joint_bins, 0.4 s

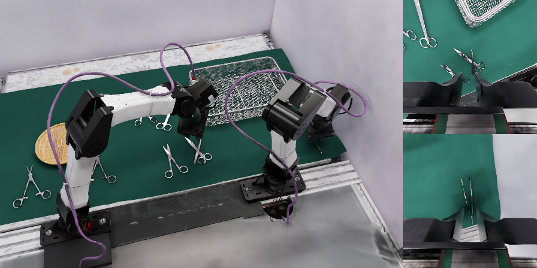R joints -58 76 33 -23 -12 -45, 142 -513 20, 39 -23 -89, -21 -96 15, 32. L joints -68 114 93 -47 -16 -35, 195 -93 94, 39 -23 -89, -48 -88 1, 30. Camera -510 49 1008, 60 -14 -78, -23 -97 0

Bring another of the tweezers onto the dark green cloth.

129 128 128 128 128 129 91 128 132 133 125 128 127 81
